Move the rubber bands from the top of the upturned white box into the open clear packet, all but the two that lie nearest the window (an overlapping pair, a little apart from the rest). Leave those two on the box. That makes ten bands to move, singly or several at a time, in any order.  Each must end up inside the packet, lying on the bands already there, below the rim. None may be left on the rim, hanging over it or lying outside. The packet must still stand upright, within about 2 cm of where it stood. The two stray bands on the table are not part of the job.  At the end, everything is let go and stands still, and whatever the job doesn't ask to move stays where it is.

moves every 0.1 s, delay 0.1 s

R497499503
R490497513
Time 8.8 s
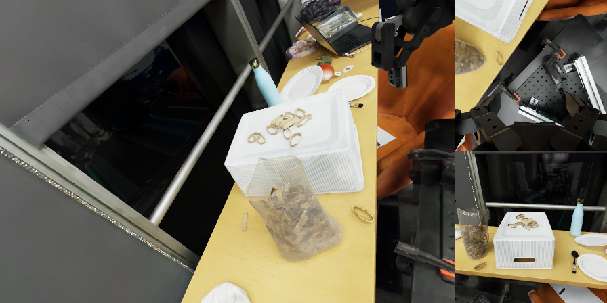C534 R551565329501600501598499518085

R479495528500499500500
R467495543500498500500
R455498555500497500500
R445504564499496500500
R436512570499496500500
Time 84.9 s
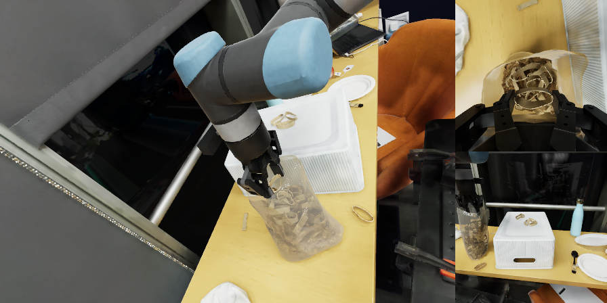C534 R480596328499600500551500586048

R501505499
R501505498
R501505498
R501505499
R500503500
R500502500
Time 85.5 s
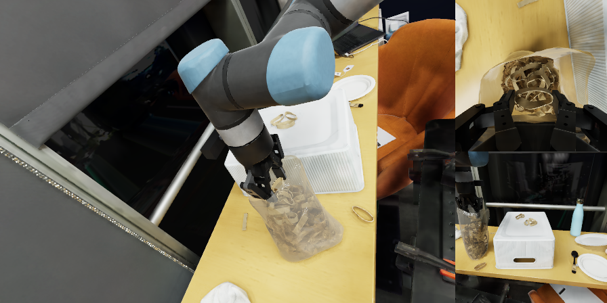C534 R480597328500600500551500586048

hold
hold
hold
R500500500500500500514
R500500500500500500508
R500496500500500500508
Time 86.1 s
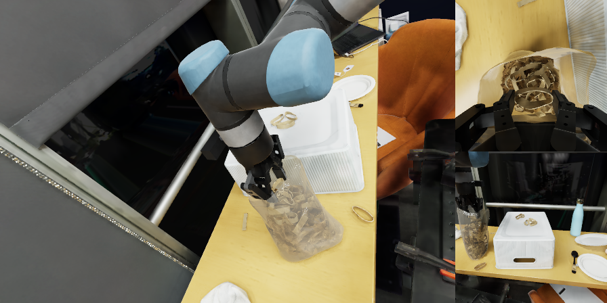C534 R480597327500600500551500586055

R500492500
R500480500
R500469500
R499461500
R499460500
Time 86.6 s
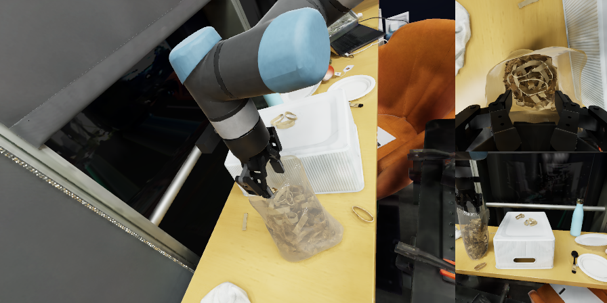C534 R480589327501600499551500586056

R500458508501496501469
R502456515501492501469
R504457529501493501469
R506459537500497500484
R505473528
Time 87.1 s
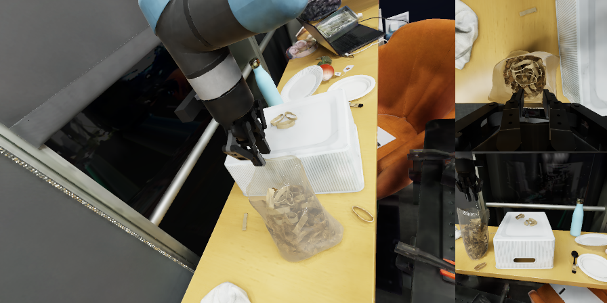C534 R481572335500600499545500589025

R502486513
R500498501
R500497501
R500498500
R500498500
R500498500
R500498501
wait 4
R499519535
R506565611
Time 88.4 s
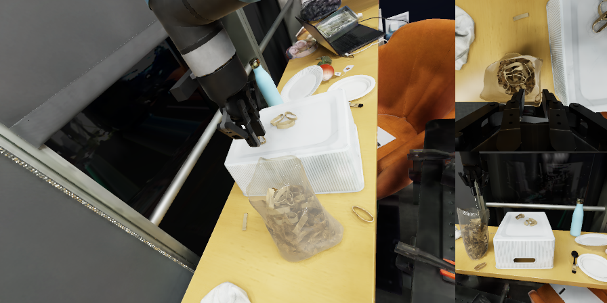C534 R482570341500600500545500589025

R506561604
R526586633
R532573606
R530564590
R510519524
